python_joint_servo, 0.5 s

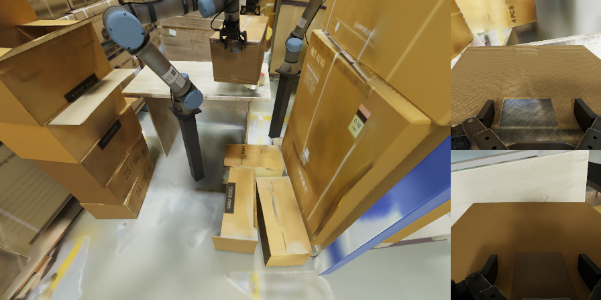R joints -45 -72 -106 -91 108 92, 291 -259 336, -21 23 -95, -74 -67 0, 88. L joints -182 -59 -117 -82 102 -223, -87 154 333, 20 -22 -95, 74 67 0, 88. Camera -1054 850 745, 58 -37 -72, -56 -83 -2
right.servo_j([-0.784, -1.256, -1.857, -1.589, 1.884, 1.605])
right.gripper.move(0.088)
left.servo_j([-3.174, -1.027, -2.034, -1.426, 1.781, -3.901])
left.gripper.move(0.088)

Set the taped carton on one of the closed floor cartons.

right.servo_j([-0.361, -1.102, -1.977, -1.508, 1.861, 1.982])
left.servo_j([-3.689, -1.228, -1.889, -1.529, 1.876, -4.499])
